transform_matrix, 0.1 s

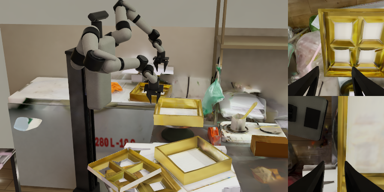R 348 -44 217, -5 21 -98, 97 26 0, 30. L 213 481 244, 0 0 -100, -100 -9 0, 49. Camera 904 -1637 865, -34 88 -34, 93 36 0
right matrix: -0.251 0.967 -0.052 0.348 0.943 0.256 0.212 -0.044 0.218 0.004 -0.976 0.217; gripper: 0.030
left matrix: 0.093 -0.996 0.003 0.213 -0.996 -0.093 0.004 0.481 -0.004 -0.003 -1.000 0.244; gripper: 0.049

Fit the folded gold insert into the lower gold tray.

right matrix: -0.168 0.985 -0.040 0.333 0.963 0.172 0.207 -0.086 0.211 -0.004 -0.978 0.221
left matrix: 0.092 -0.996 0.000 0.213 -0.996 -0.092 -0.001 0.479 0.001 0.000 -1.000 0.243; gripper: 0.050
